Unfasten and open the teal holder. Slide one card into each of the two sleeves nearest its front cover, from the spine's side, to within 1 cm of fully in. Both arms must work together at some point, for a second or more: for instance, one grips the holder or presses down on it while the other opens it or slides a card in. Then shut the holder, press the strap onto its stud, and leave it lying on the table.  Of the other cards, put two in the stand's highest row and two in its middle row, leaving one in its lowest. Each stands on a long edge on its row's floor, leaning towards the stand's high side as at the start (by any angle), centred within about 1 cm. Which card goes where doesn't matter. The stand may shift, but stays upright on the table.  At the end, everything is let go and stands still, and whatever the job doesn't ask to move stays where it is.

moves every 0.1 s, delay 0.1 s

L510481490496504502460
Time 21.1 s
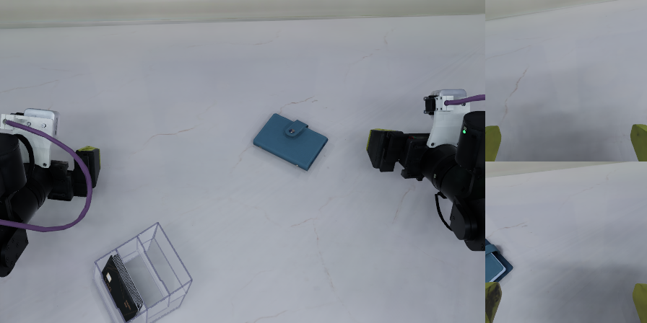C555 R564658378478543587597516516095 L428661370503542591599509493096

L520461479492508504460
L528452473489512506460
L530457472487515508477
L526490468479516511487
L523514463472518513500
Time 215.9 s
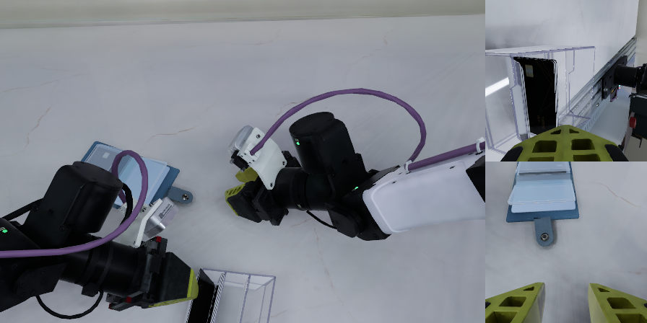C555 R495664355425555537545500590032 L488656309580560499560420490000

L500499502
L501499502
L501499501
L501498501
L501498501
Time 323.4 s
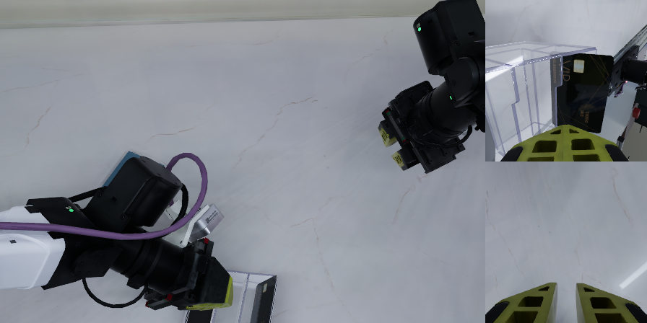C555 R553644356483594530545535418014 L498660307575565486564424492000

L492512501502502502500
L491513501502502502500
L492509502503501501500
L491508501503501501500
L489504502504500500500
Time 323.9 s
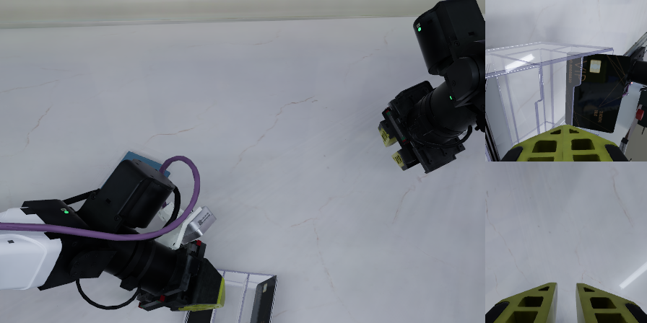C555 R553644356483594530545535418014 L495663308574566487566425492000

L489498504505499498500
L487499504506498498500
L487500503506499499500
L487501503506499499500
L487501504506499499500
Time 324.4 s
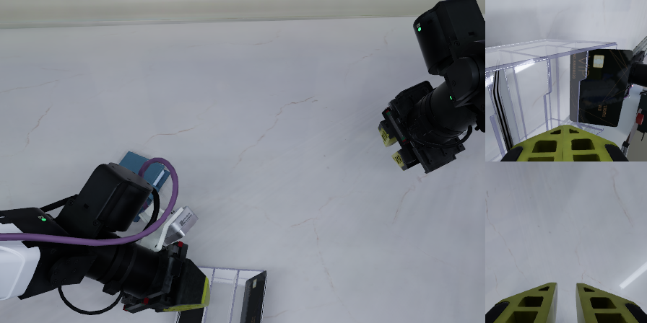C555 R553644356483594530545535418014 L490663308575565492565424493000

L489496503506498498500
L492491503506498497500
L497483502506497495500
L500478502505497494500
L500485500503497496500
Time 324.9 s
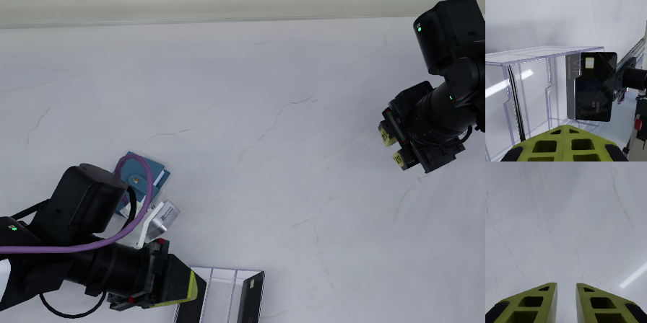C555 R553644356483594530545535418014 L487659310579562500561422490000

L500493500
hold
L500503500
L500503500
L500503500
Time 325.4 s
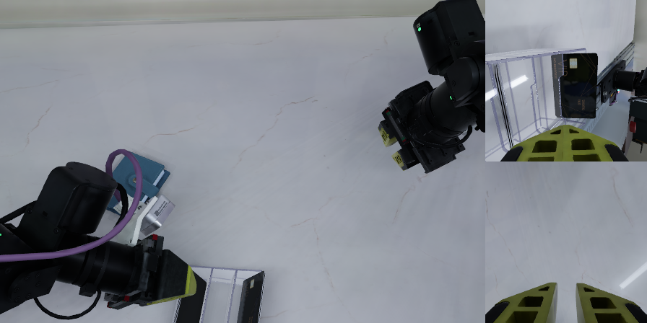C555 R553644356482594530545535418014 L487655310581559502559420490000

L500502500
L501502501
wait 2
L500501502
L500501502
L500500502
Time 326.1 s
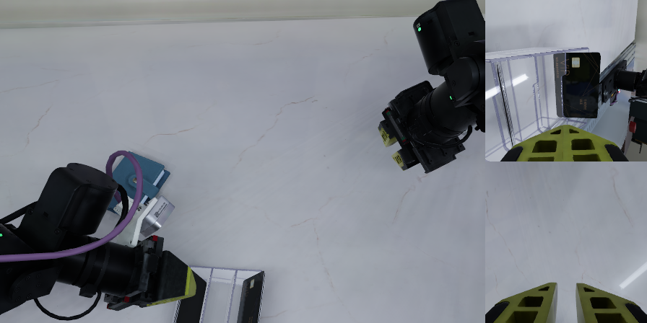C555 R553644356482594530545535418014 L487656309580560502560420491000

hold
hold
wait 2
L512500498498504501500
L522501495495507502500
L532500494493509503500
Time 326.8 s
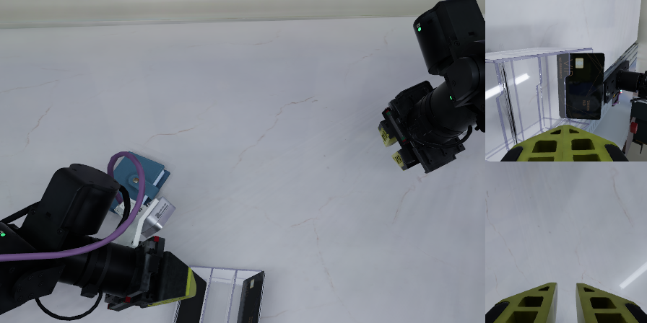C555 R553644356482594530545535418014 L488658309579561500561421492000

L537494496495509501500
L532496498496507501500
L526501498496506502500
L515503501498504502500
L508501502
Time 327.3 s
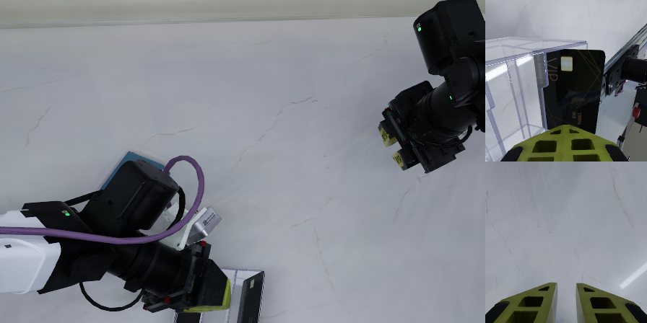C555 R553644356482594530545535418014 L498661307575565486564424492000

L501499503
L497499503502500499500
L495501503
L492504502502501500500
L490506503502501501500
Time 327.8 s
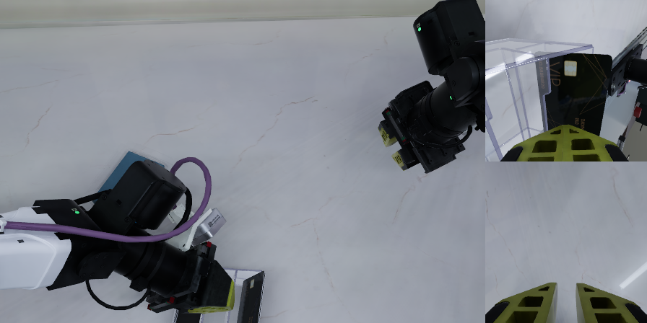C555 R553644356482594530545535418014 L499662307574565485565425493000

L489507502
L488506501503501501500
L487506500
L486500501503499499500
L485495502505498498500
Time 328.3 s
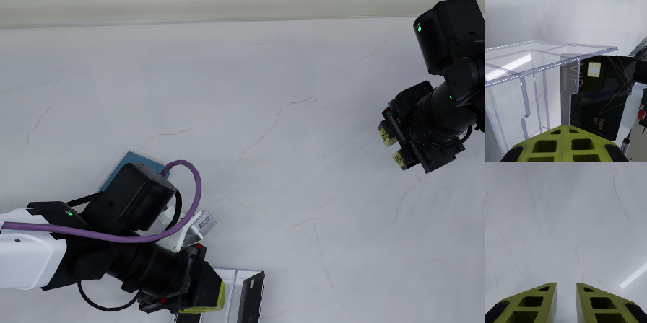C555 R553644356482594530545535418014 L495665308573567487567426493000

L485492502505498497500
L486492503506498497500
L485495503506498498500
L484497502505498498500
L487492502506498497500
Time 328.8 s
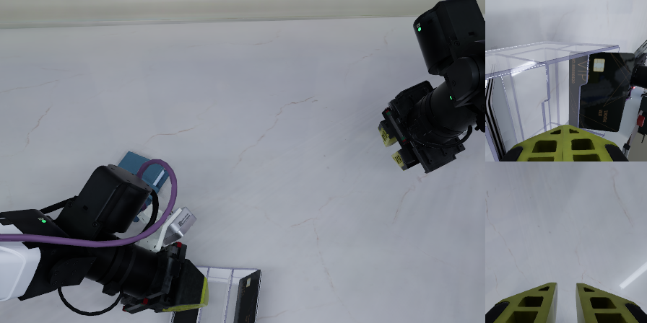C555 R553644356482594530545535418014 L490664309575566493565425493000

L490487501506497496500
L494479500506497494500
L497473500506496493500
L498480501503496495500
L498490500500497498500
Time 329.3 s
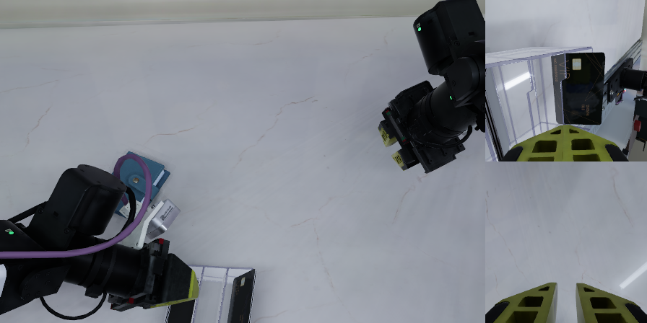C555 R553644356482594530545535418014 L488657310579561501560421489000

L497499499
L497500499
L497500498
L497500498
L497500498
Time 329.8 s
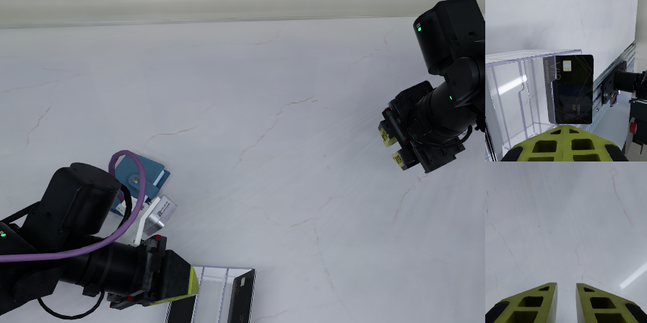C555 R553644356482594530545535418014 L488656310580560503560420490000

L497500499
L498500499
hold
hold
hold
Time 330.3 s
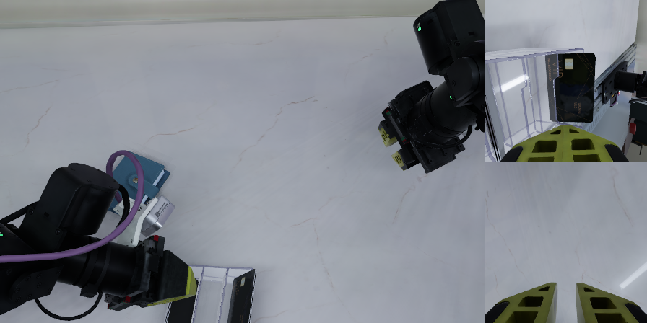C555 R553644356482594530545535418014 L487656309580560503560421491000

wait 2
L497504502
L493507503499498501500
L491510504
L493510502500500502500
L496508501
L499509500501503502500
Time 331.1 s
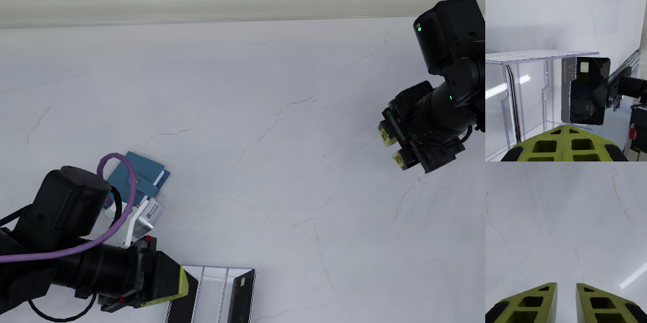C555 R553644356482594530545535418014 L484658311579562505562421495000

L499512499500503502500
L499511499500503502500
L499510500500504502500
L501509502501504502500
L501507501501504502500
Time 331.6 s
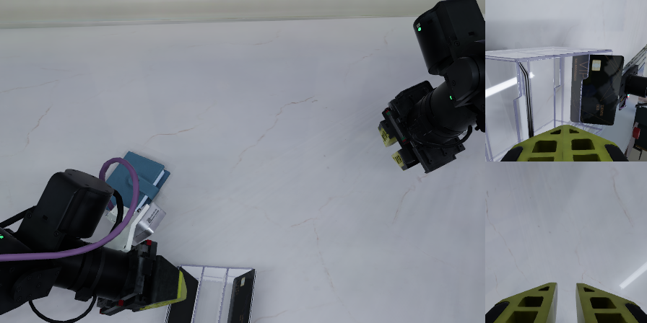C555 R553644356482594530545535418014 L483662310577564502564423496000

L502503501501503500500
L503500502502503500500
L503501502502503500500
L503501502502503500500
L503500502502503500500
L502500502
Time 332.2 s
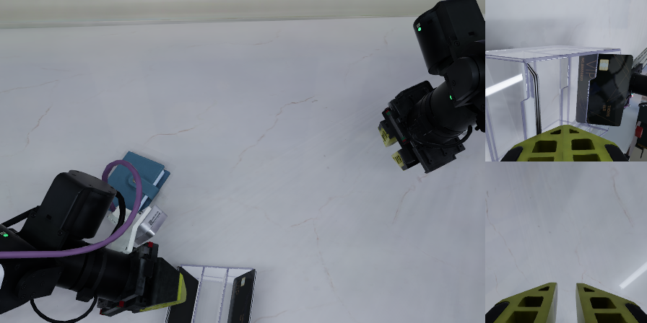C555 R553644356482594530545535418014 L483663310576564501564424496000

L502500502
L501501501
hold
hold
hold
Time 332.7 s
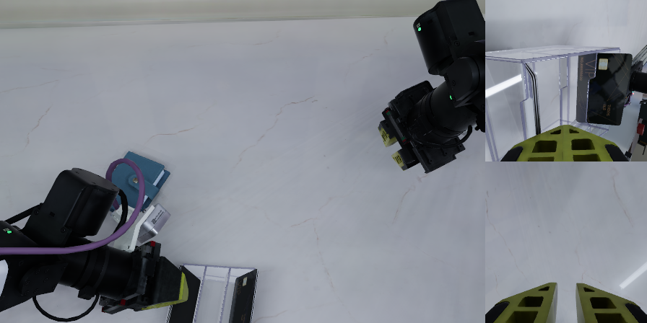C555 R553644356482594530545535418014 L484663310577564500564424493000

L504501500499501501500
L507501500498502501500
L510501500498502501500
L511500497497503501500
L512500496497503501500
L512499495496502501500
